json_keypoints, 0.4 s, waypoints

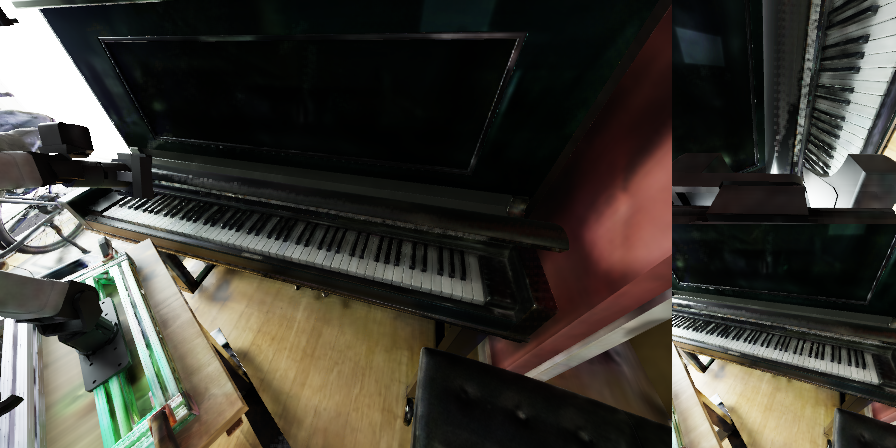R 241 296 189, 72 40 -56, -46 -32 -83, 55. Camera 229 -495 537, 48 54 -69, 72 -69 -4
{"arm": {"points": [154.6, 247.1, 256.2, 258.9, 307.5, 220.2, 224.0, 283.5, 157.9]}}

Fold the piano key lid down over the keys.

{"arm": {"points": [154.1, 247.2, 262.1, 256.4, 305.8, 223.9, 228.7, 287.5, 171.7]}}
